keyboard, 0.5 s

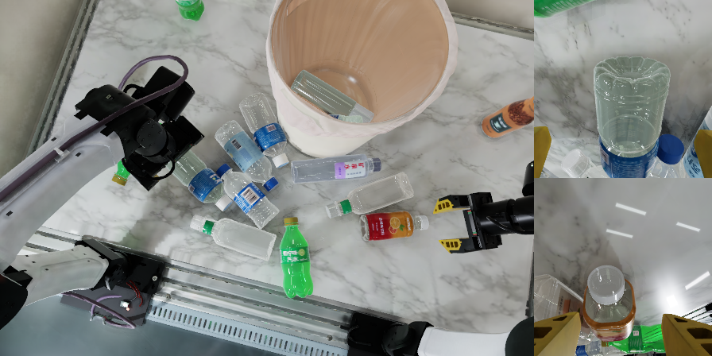R 349 689 17, -49 86 -10, 11 -6 -99, 52. L -187 668 149, 0 100 -1, 69 1 73, 89. Camera 759, 0 99 16, 100 0 0

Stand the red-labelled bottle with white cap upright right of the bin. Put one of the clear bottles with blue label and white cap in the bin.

R> a23 f41 s2 x1 L> d1 f45
